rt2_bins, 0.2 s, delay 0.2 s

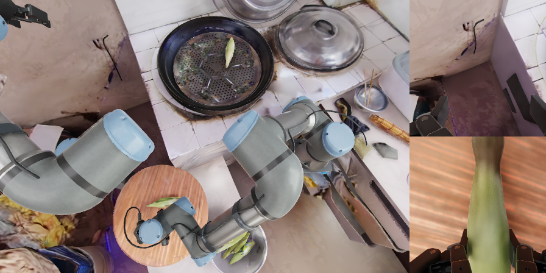R -263 199 186, 1 0 -100, 100 9 1, 42. L 373 525 748, 50 0 -87, -3 -100 -2, 88. Camera -230 20 1221, 36 -2 -93, -7 -100 0

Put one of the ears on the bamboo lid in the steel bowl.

0 91 79 136 128 119 145 251 128 128 128 128 128 128 0
